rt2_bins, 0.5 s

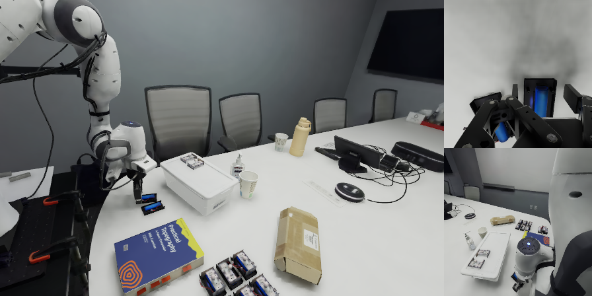R 393 195 19, 0 0 -100, 22 98 0, 66. Camera 293 -611 664, 47 76 -45, 87 -49 8

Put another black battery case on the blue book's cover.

0 128 128 128 128 128 127 64
